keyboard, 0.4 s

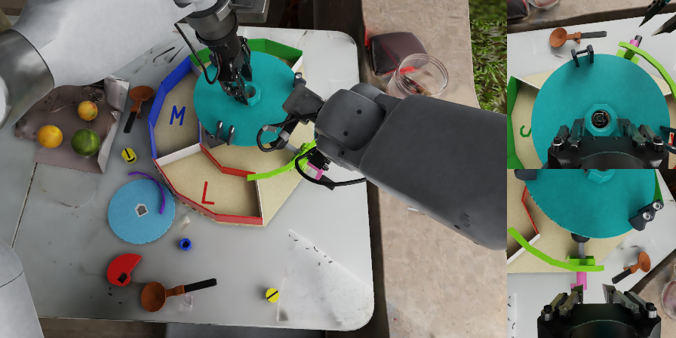R 129 737 332, 3 95 32, 57 -28 77, 28. L -12 720 446, 25 97 -5, -16 -1 -99, 46. Camera 896, 0 93 37, 100 0 0

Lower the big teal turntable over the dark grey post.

R> x1 L> f7 x46
